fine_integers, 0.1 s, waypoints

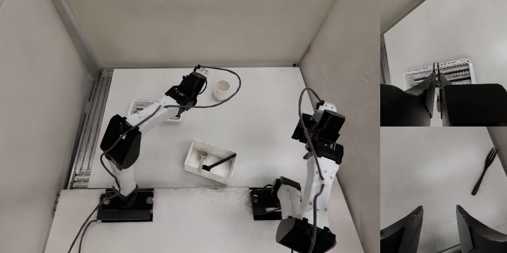R 205 -385 212, 69 -27 -67, -37 -93 0, 44. L 427 85 201, 85 8 -53, -24 -82 -52, 8. Camera -173 53 951, 49 -1 -87, -2 -100 0
20546,-38490,21177,26914,-5191,11941,4405,42671,8522,20139,-23726,6828,-12807,822

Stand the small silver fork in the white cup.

20535,-38494,21150,26963,-5200,12004,4502,47565,1447,25139,-22390,3562,-17221,0
